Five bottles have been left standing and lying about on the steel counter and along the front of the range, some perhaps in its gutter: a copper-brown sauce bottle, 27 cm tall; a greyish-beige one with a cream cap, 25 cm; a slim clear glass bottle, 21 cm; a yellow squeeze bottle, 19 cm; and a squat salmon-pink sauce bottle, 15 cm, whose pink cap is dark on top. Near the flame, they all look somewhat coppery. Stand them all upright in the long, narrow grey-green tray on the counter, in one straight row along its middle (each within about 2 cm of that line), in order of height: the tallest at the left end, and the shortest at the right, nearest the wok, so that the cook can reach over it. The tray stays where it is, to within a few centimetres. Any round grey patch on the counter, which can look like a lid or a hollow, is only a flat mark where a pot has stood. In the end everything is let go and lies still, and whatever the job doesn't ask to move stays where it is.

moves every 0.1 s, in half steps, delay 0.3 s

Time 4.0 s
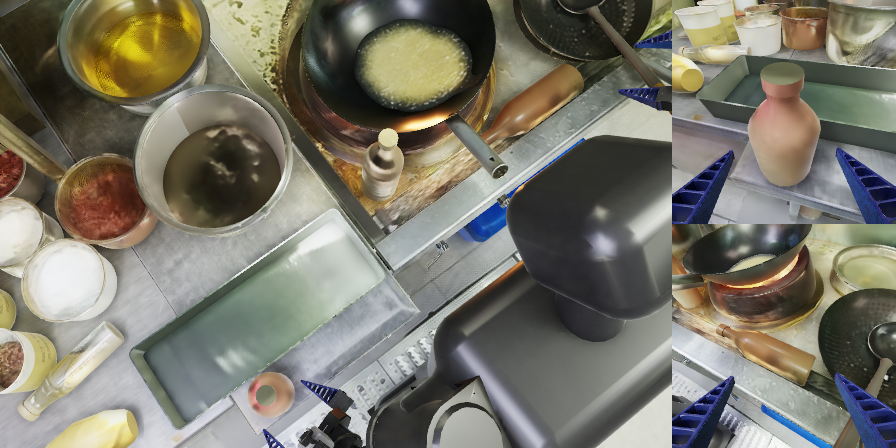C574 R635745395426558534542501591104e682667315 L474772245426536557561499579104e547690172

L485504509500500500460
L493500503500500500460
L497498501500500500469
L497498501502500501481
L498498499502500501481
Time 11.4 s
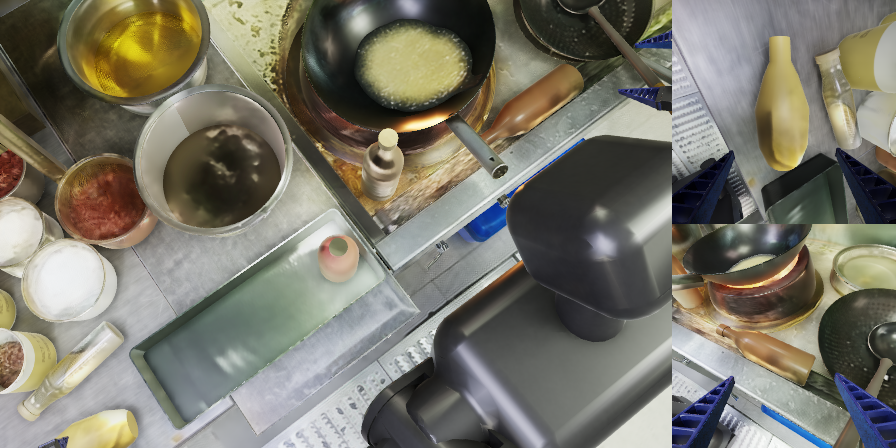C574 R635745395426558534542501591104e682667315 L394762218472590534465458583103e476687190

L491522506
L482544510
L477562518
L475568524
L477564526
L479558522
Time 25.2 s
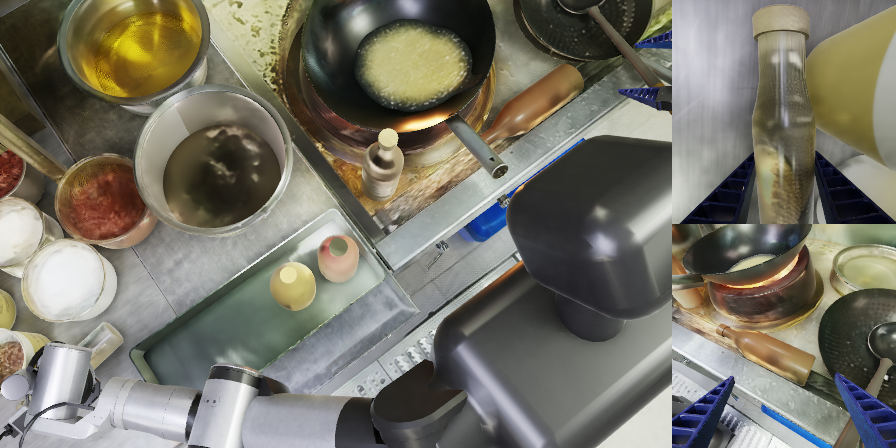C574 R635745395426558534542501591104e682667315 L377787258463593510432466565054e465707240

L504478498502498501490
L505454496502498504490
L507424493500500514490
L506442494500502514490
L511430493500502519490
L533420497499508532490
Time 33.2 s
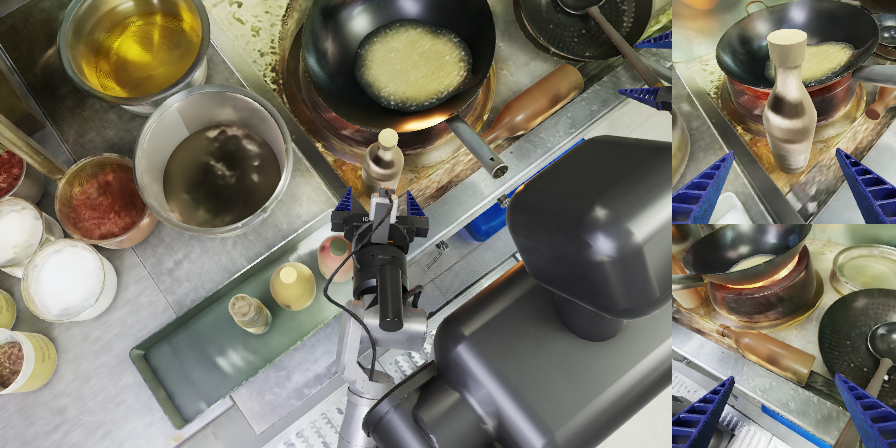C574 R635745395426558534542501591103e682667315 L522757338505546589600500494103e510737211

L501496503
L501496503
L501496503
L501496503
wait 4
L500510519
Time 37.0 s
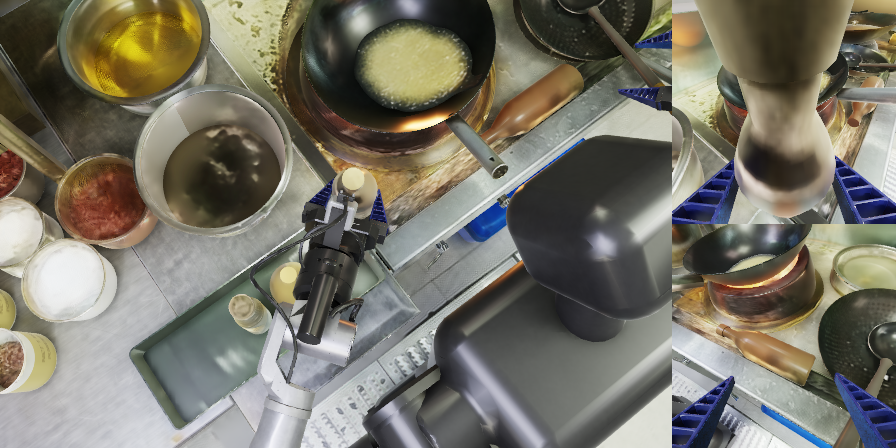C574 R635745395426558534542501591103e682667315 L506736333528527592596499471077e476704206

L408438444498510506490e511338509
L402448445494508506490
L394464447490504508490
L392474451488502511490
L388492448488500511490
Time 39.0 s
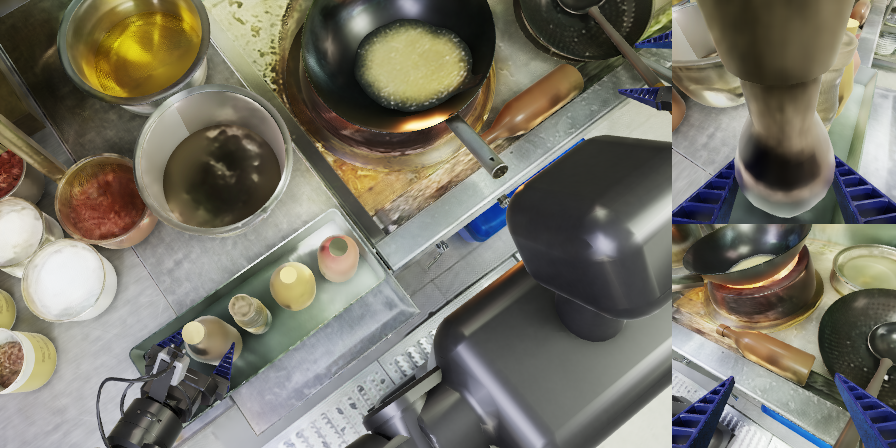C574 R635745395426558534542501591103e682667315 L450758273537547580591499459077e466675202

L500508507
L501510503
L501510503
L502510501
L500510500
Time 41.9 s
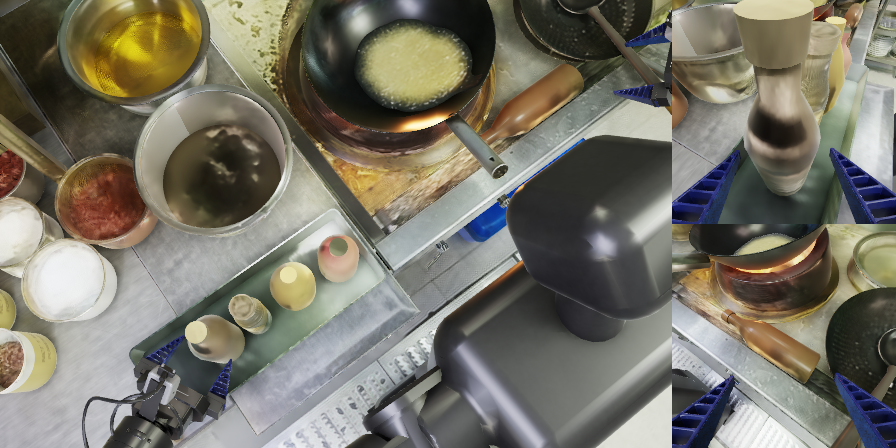C574 R629748396434574515521498598103e676660329 L444752262538545581590499457091e466677201

R461528513491456466500 L494500487
R462534516491456466500 L502502497
R460536518493456467500
R463542517493454467500
R463546517491454469500
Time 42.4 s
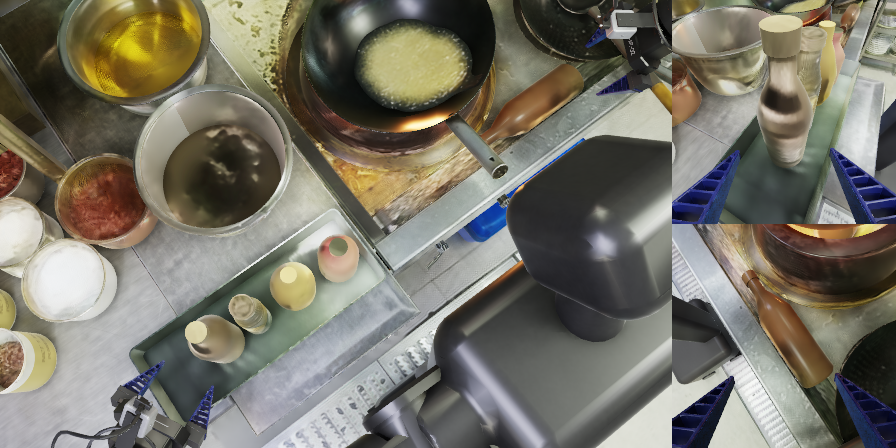C574 R618755398460591487481506598103e656656352 L441750257538546581591500458091e467677201

R464546515490456470500
R464546515492458471500
R470538514496466476500
R476530511496474481500
R491516506496486491500
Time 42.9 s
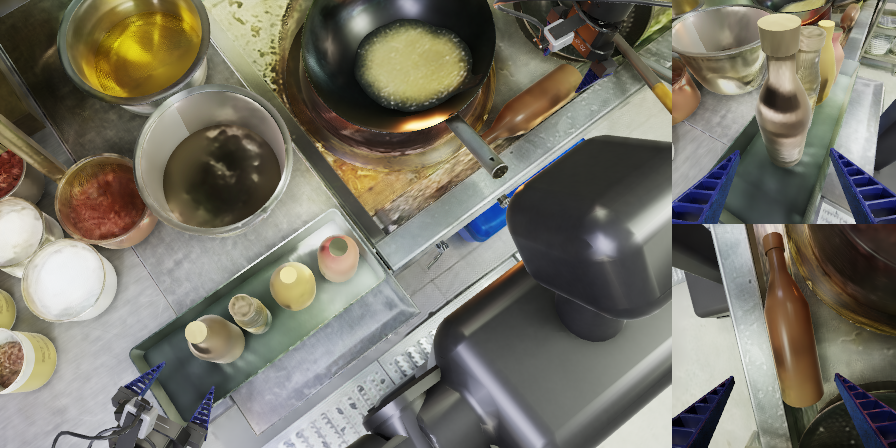C574 R609766402494595471448522582103e631660368 L441750256538546580591499458091e467677201

R496506502
R504500500
hold
hold
R502522494
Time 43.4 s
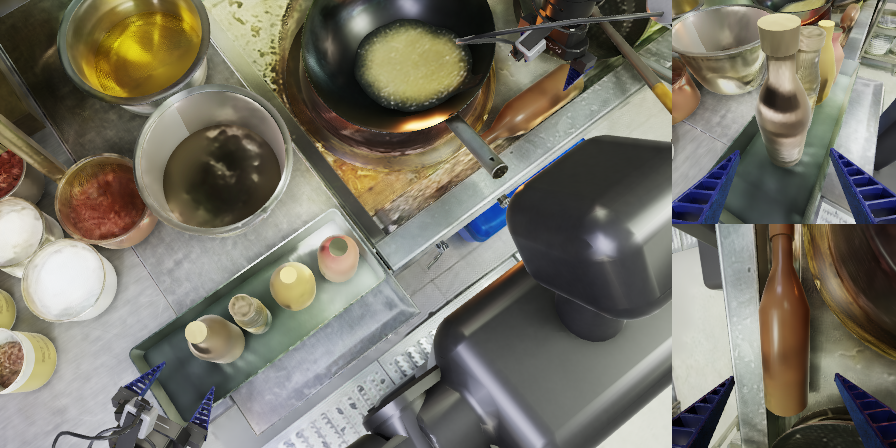C574 R606769403503595469442527577103e619667371 L441750256538546580591499458091e467676201

R500544488
R498564480
R499572476
R500568474
R501560477
R499546483
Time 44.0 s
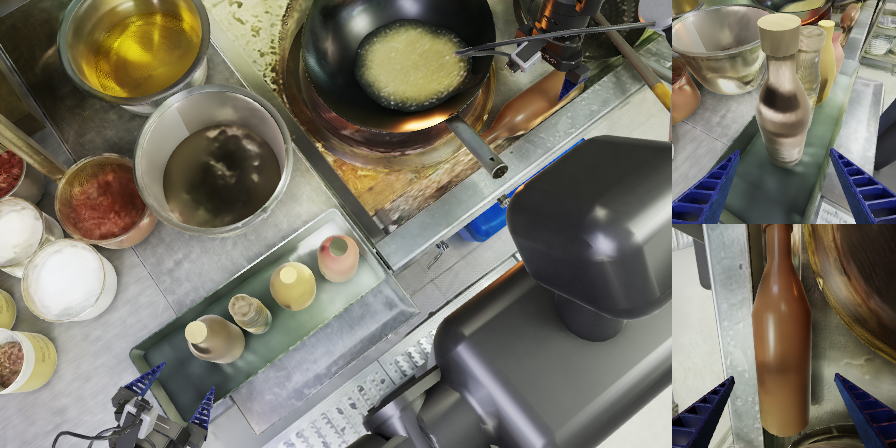C574 R607782400502595469442527577103e619672371 L441750256538546580591499458091e467676201

R501536487
R499518494500498500460
R498506496500498500460
R497500501502500501466
R498500499500500500480
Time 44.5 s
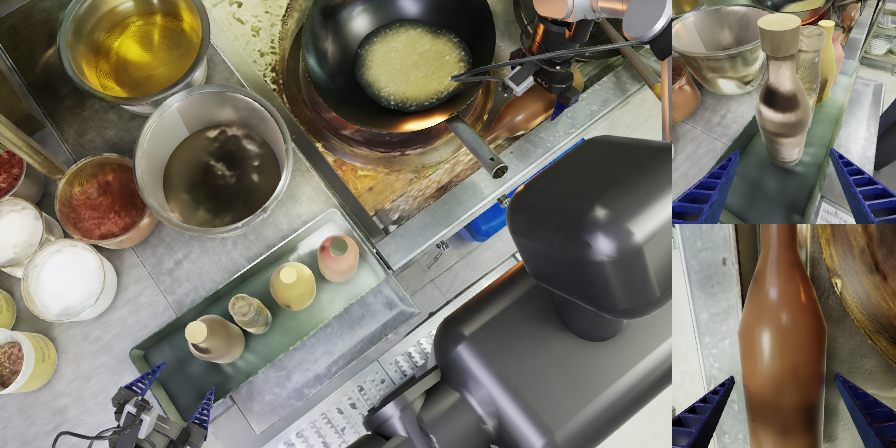C574 R607791396503595469442527577083e618677371 L441750256538546580591499458091e467676201

R498500499500500500479
R498500499500500500479
hold
hold
hold
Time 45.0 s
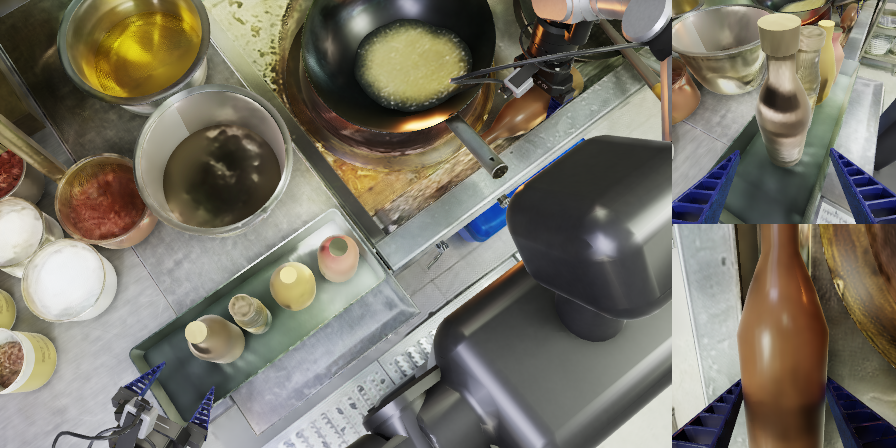C574 R607791396503595469442527577077e618676371 L441750256538546580591499458091e467676201

hold
R500476496498500503490
R503452492496500507490
R511414486491500518490
R513392480487502528490
R498376480485506538490 L508478514503500502513
R482370477486506545490 L515454528508500505513
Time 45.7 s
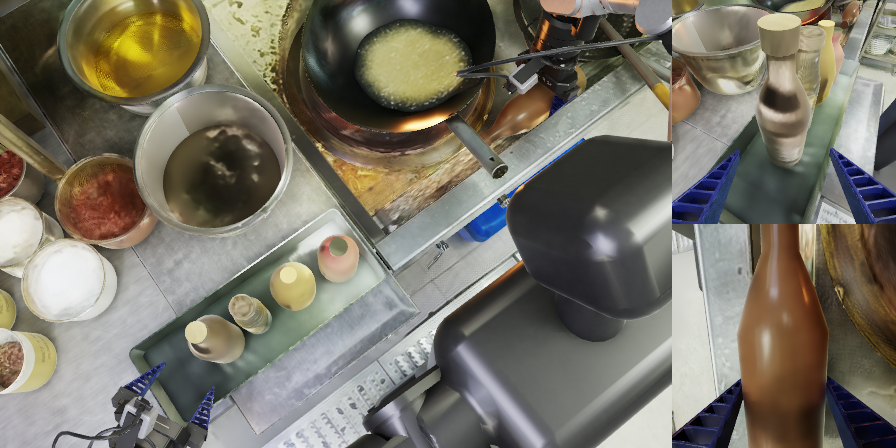C574 R609779393494593464440525576077e626669369 L441750256538546580591499458091e467673201

R450380471487506546490 L528426546512502507507
R422394463486504545490 L538412557513504506500
R401404454484502544490 L551406565508506505500
R403410455487504539490 L562410567504508505500
R402410453485502538490 L581418563499512502500
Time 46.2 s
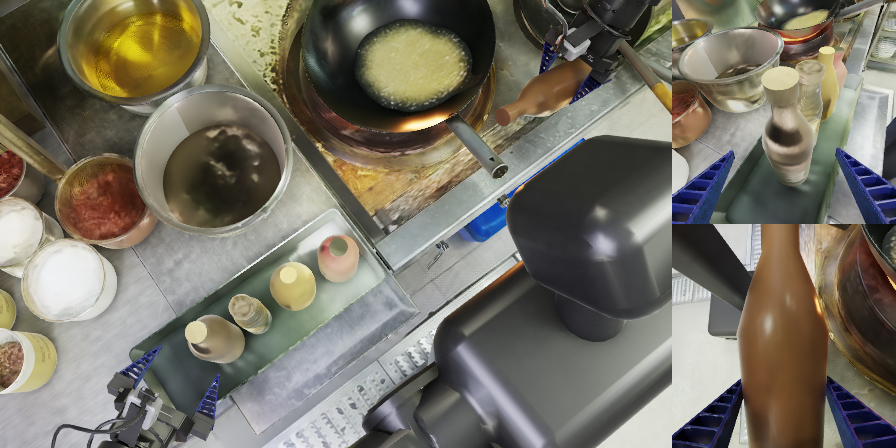C574 R600752385462580454437514576077e642659364 L445736265535541584590508458103e468660203

R399406453484502540490 L593426559497514501500
R402406453483500539490 L601434561497516501500
R404406454483500539490 L604442563494516501500e547418553
R401412447481500538490 L606448569493520500500e547430553
R400418441481500538490 L606454572492522497500
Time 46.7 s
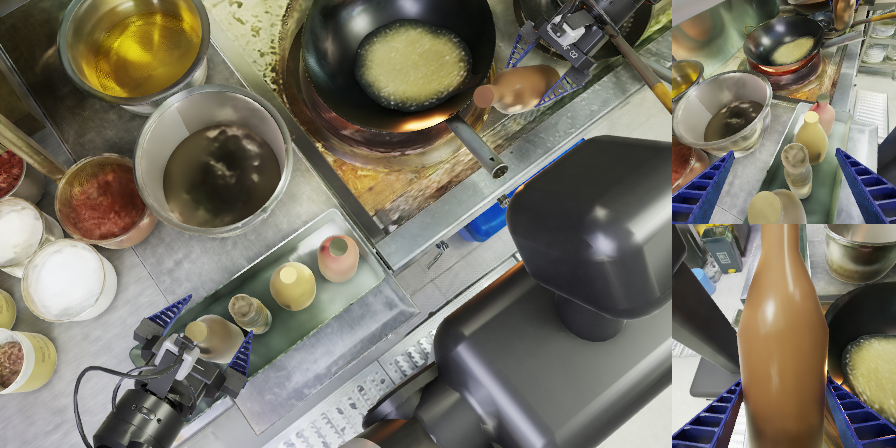C574 R573728372435552445436503577077e646656362 L467714283542544579585510449103e477632216

R403442425477500537490 L605460578495522497500
R403460413473500540490 L606466579495524497500
R412488400471500534490 L606474579496524495500
R415502394471502531490 L606480579497524493500
R426510396473502528490 L604488575500524493500
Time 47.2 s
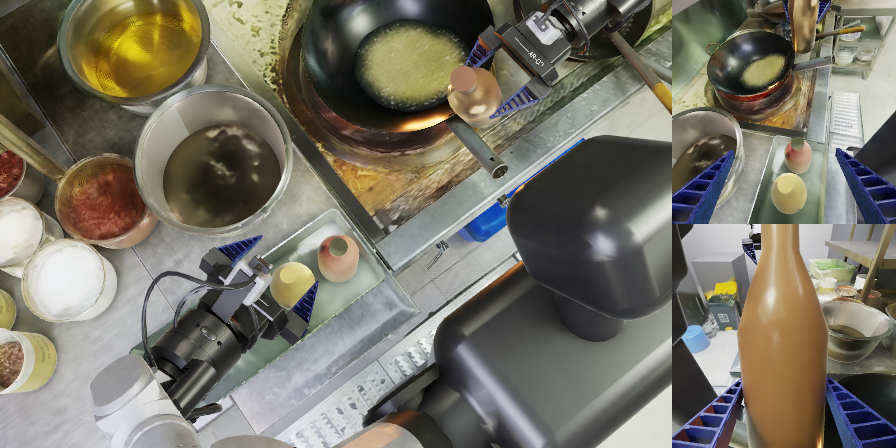C574 R550714357423520439438497578077e643659363 L490704300555548568576505435103e484620227

R433508401474502526490 L601492573501522491500
R449504423478502519490 L584496558501518491500
R462500440484500514490 L567498544502514494500
R479494473492502509490 L532500525501508498500
R493490489497500505490 L509500508
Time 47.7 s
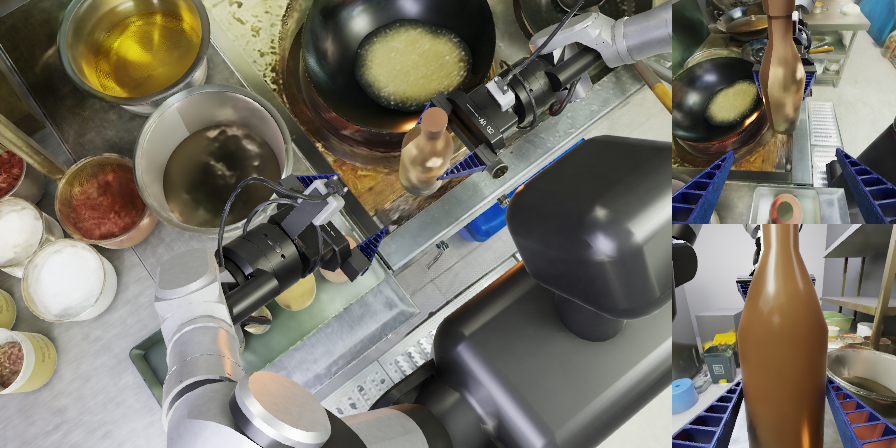C574 R532717332420489441440500580077e634671368 L515701319570544556563499422103e484619238

R499492502
R499490502
R499490502
R499490502
R499492502
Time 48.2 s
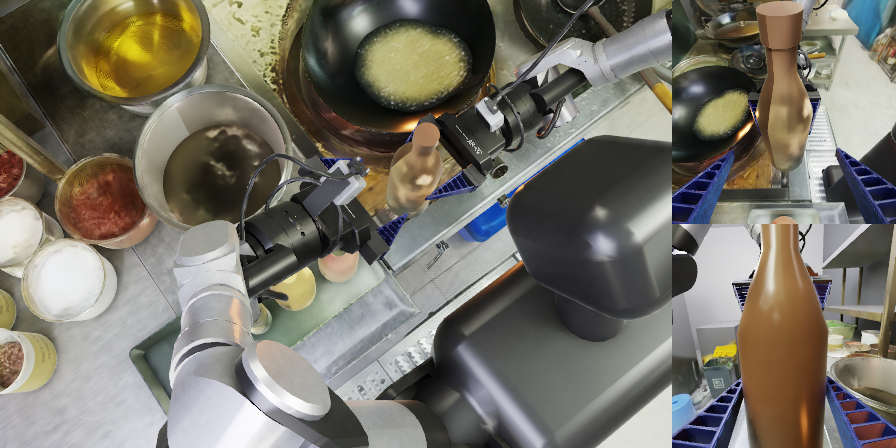C574 R529717329420485442441501581077e631676369 L519701322572543554561499420103e484620243

R499496502
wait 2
L517510511
L533518523
L548528528
L554532534
L554530531
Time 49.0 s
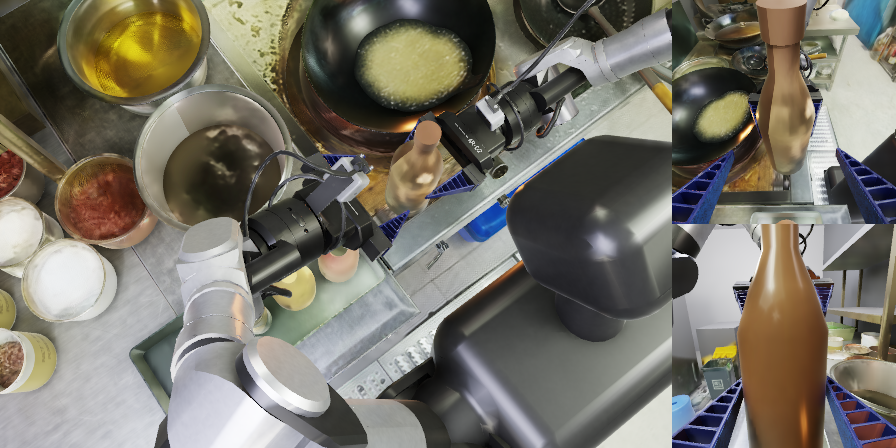C574 R529716329420484442441500581077e631676369 L523704325572543555561500421103e483621247

L548528528
L537522521
L526516514e488518516
L515508507500500500460e489512502
L503502502500500500460
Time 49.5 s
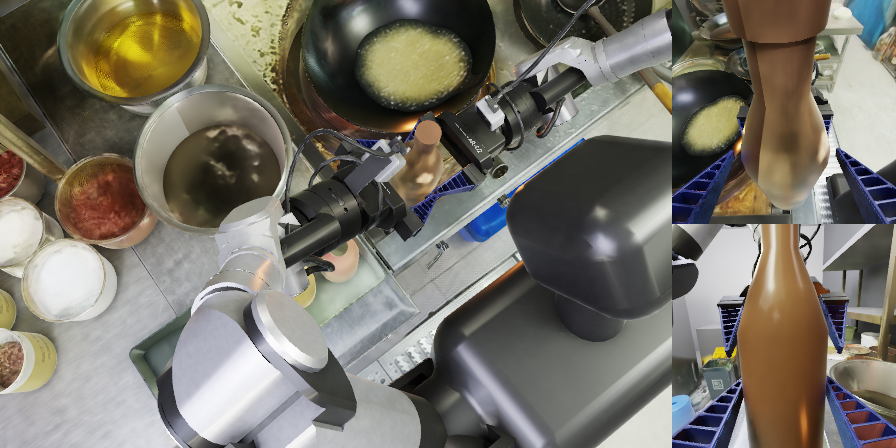C574 R529716329420484442441500581077e631676369 L534710333572543554560499420103e482624254

L500500500500500500467
L501502498500500500480
L501502498500500500480
L501502498498500499480
hold
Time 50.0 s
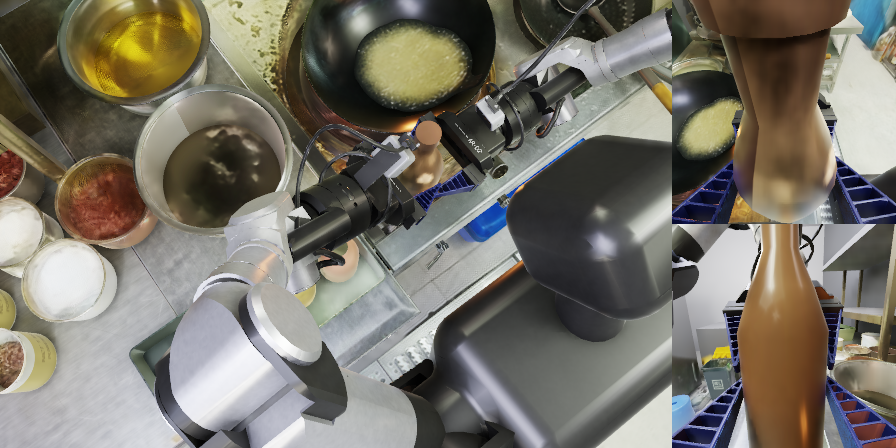C574 R529716329421484441441500580077e631676369 L535711334572543554560500420077e481626256

hold
hold
hold
R500498500500500500514
R500498500500500500514
R500502500500500500512
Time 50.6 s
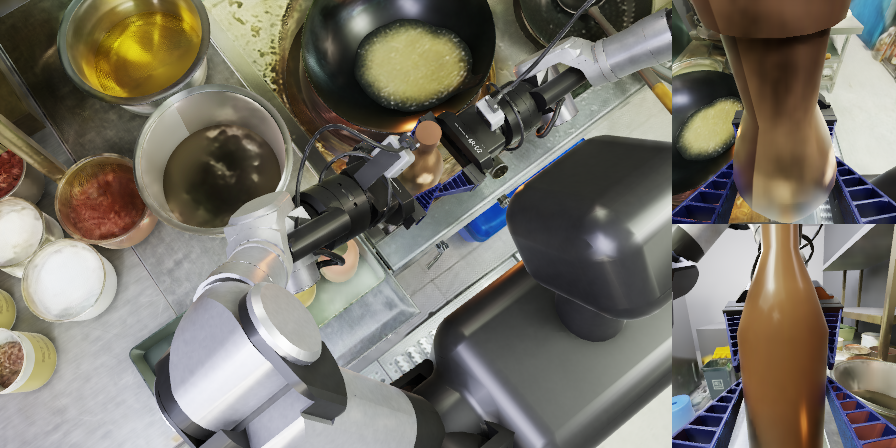C574 R529716329421484441441500580077e631676369 L535711334572543554560499420077e481626256

R503512499 L500490504
R503510499 L500490504
R501506498 L500492504
R501506498 L499496502
hold
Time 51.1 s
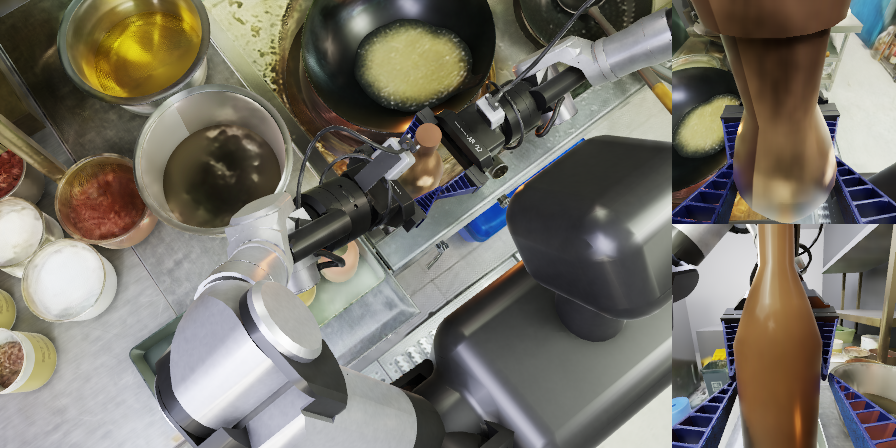C574 R529715329421483442441500580090e631676369 L535711333572543554560498420077e481626256

hold
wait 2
R521504516
R540508530
R559514549 L479500496500496500490
R569516555 L456498491500492500490
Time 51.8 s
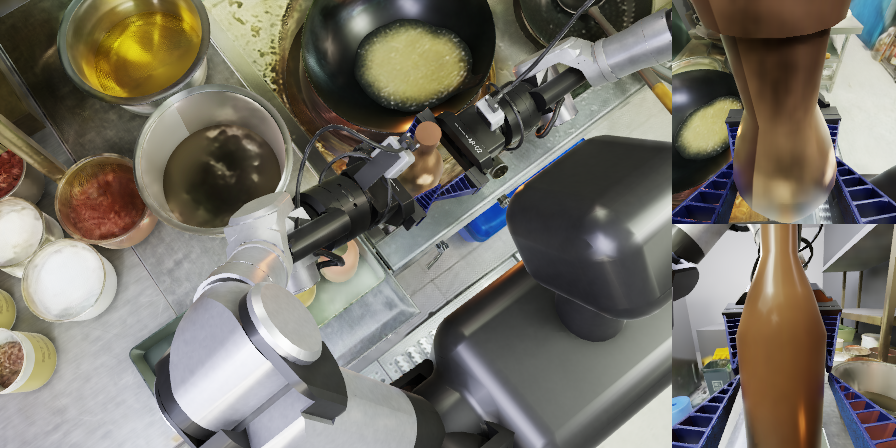C574 R531716330421483441440500580090e632676369 L535711333572543554560499420077e481626255

R563516554 L421496486500486500490
R552514545 L400494482502482501490
R529508525 L381496479501478503490
R511502509 L377496474500476500490
L372496471502476501490e485510438
